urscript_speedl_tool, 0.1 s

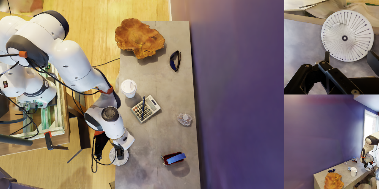R -102 1143 49, 6 92 -38, -11 39 92, 66. Camera 1192, 0 95 30, 100 0 0

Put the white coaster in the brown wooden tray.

speedl(in_tool([0.086, 0.059, -0.047, 1.00, -0.22, -0.29]), a=5)
rq_move(65)
